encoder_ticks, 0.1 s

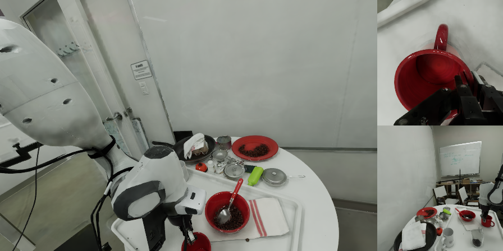R joints -13 24 -3 -146 -3 168 5, 417 -124 72, -3 -3 -100, 29 96 -3, 7. Camera 295 -426 597, 57 72 -39, 69 -68 -24
1900,2317,2012,386,2008,3955,2105,7

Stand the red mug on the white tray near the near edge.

1899,2314,2010,376,2008,3976,2102,4
